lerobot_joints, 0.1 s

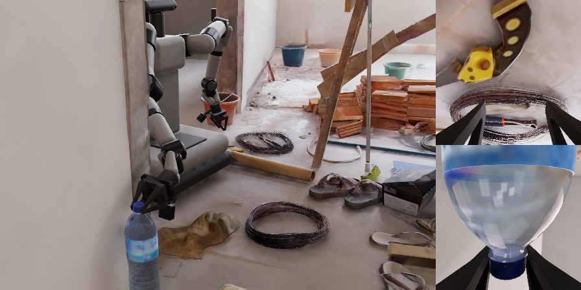R joints -42 32 -21 -29 -111 16 -58, 481 -682 302, 1 -96 -27, 100 2 -1, 32. L joints -9 107 -95 -109 -52 27 10, -11 469 121, 20 20 -96, -83 55 -6, 59. Camera 1239 -1474 866, -52 79 -34, 84 55 0
{"right_j1.pos": -41.6, "right_j2.pos": 31.8, "right_j3.pos": -20.9, "right_j4.pos": -29.4, "right_j5.pos": -111.1, "right_j6.pos": 16.4, "right_j7.pos": -57.8, "right_grip.pos": 36, "left_j1.pos": -9.0, "left_j2.pos": 106.8, "left_j3.pos": -95.1, "left_j4.pos": -108.9, "left_j5.pos": -51.6, "left_j6.pos": 26.8, "left_j7.pos": 9.7, "left_grip.pos": 66}

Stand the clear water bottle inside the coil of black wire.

{"right_j1.pos": -42.2, "right_j2.pos": 31.6, "right_j3.pos": -21.2, "right_j4.pos": -29.2, "right_j5.pos": -110.9, "right_j6.pos": 16.4, "right_j7.pos": -57.8, "right_grip.pos": 0, "left_j1.pos": -9.0, "left_j2.pos": 106.8, "left_j3.pos": -95.1, "left_j4.pos": -108.9, "left_j5.pos": -51.6, "left_j6.pos": 26.8, "left_j7.pos": 9.7, "left_grip.pos": 67}
